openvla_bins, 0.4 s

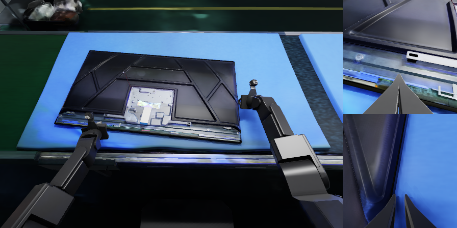R 364 -66 901, -19 -11 97, 98 4 20, 13. L -338 47 822, -8 -45 89, 100 -9 4, 0. Camera 806, 0 -48 -88

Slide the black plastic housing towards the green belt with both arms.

128 128 128 128 129 128 38 129 128 128 128 128 128 0
